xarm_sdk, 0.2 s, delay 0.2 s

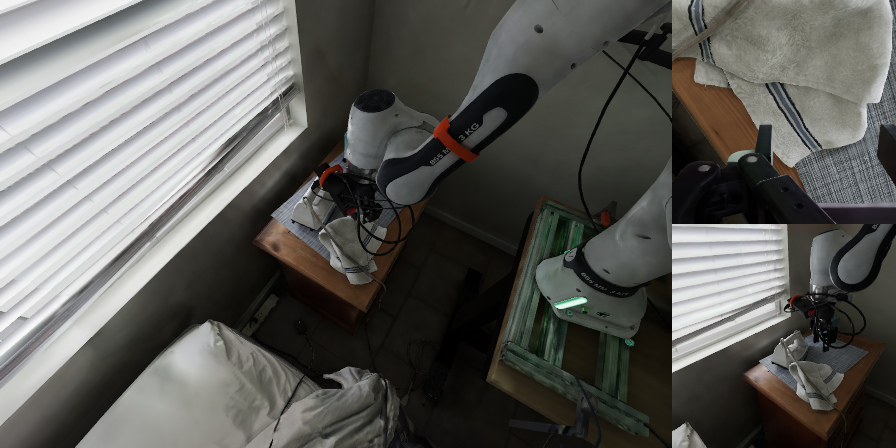R 528 91 171, 0 0 -100, 87 -50 0, 62. Camera 367 494 818, 26 -45 -86, -86 -51 0
arm.set_servo_cartesian([528.4, 90.5, 171.0, 180.0, -0.1, 60.0])
arm.set_gripper_position(606)

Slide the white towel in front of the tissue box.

arm.set_servo_cartesian([522.6, 96.0, 105.5, 180.0, 0.1, 61.4])
arm.set_gripper_position(432)
